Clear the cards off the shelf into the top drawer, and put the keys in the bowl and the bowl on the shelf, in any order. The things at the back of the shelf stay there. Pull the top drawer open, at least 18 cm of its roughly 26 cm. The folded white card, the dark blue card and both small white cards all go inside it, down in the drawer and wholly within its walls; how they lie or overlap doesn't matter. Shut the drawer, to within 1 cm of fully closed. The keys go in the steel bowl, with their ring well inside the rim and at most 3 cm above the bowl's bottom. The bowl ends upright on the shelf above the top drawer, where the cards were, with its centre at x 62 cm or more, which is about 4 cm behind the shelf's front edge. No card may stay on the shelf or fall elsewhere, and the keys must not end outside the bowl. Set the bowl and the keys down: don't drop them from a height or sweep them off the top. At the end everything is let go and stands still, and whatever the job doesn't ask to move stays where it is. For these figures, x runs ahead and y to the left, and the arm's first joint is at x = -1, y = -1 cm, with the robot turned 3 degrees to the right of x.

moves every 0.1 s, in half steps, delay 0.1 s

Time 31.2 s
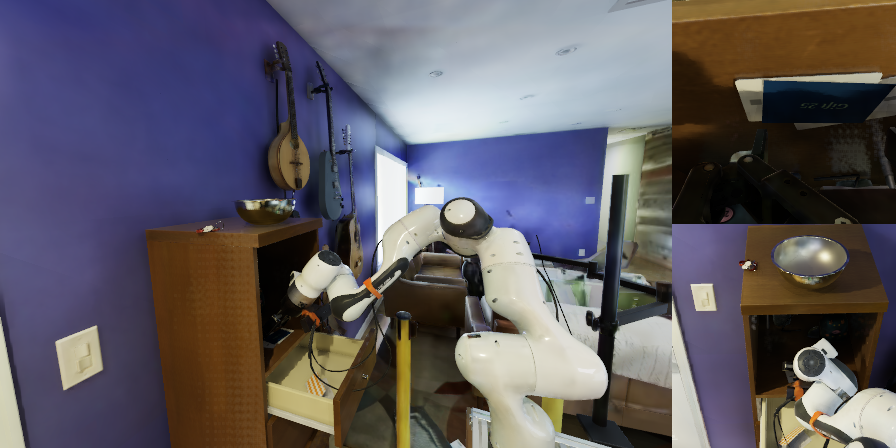C507 R441614464440576526457498410084e587530434

R450512523501496492500
R455510518501496494500
R464504513501496494500
R472504510501496494500
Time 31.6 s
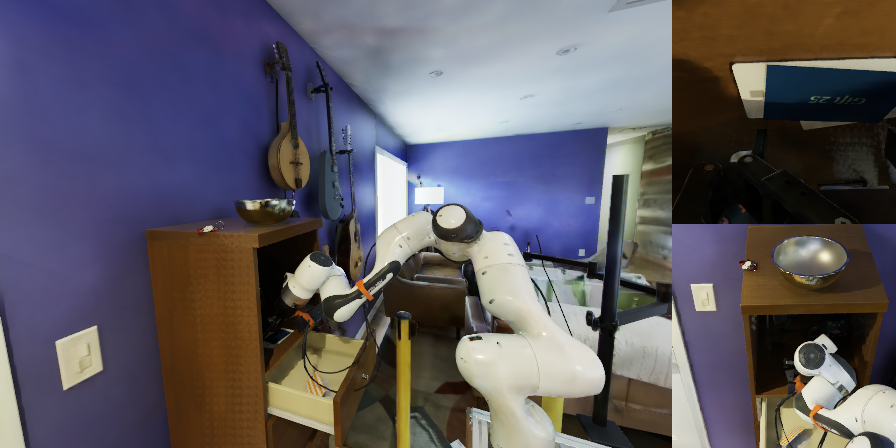C507 R437616466441577526458498409084e584533437

R479506509501498492500
R481510507501498492500
R483512506501498490500
R483508506501498492500
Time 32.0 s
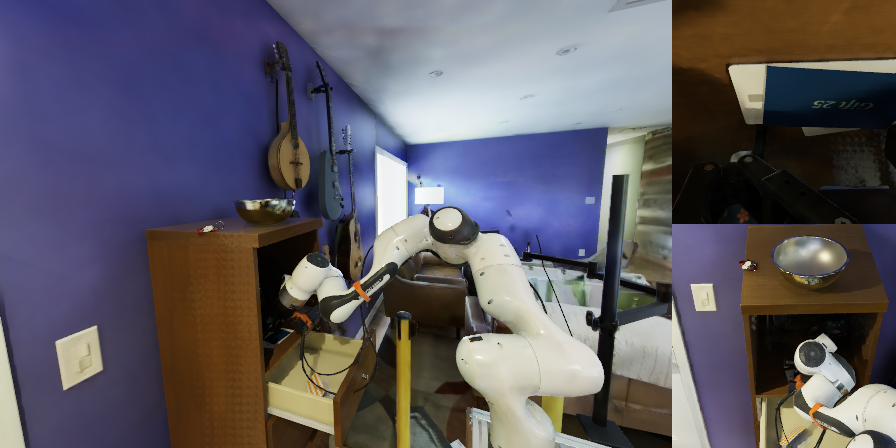C507 R436618467443578525458498409084e582535439

R485508504499498492500
R488508502499498492500
R488508502501498494500
R490508501501498494500
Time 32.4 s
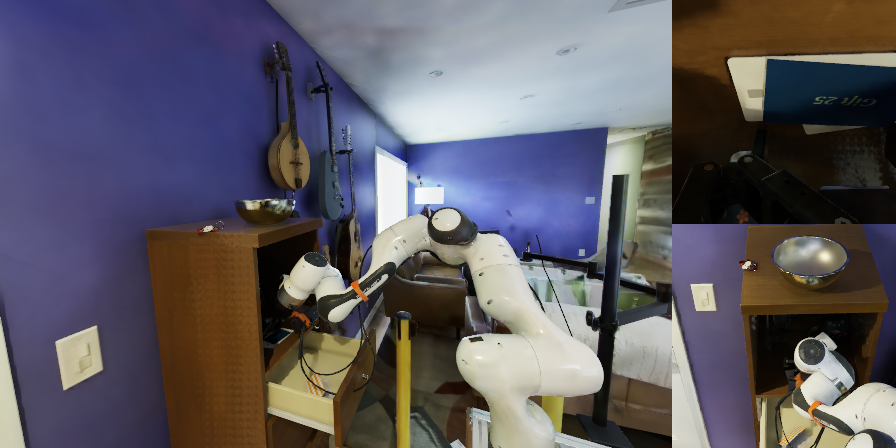C507 R435618467443579525458499409084e581536439

R490508501501498494500
R492506499
R494506499
R496506497
